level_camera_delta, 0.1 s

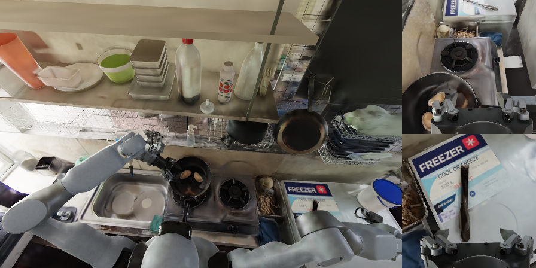R 693 923 219, 19 94 29, 85 -1 -53, 90. L -88 769 429, 59 80 -2, -5 1 -100, 70. Camera 1383, 2 73 68, 100 -2 0

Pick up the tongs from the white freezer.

R498533508499500500500 L500500500500500500499
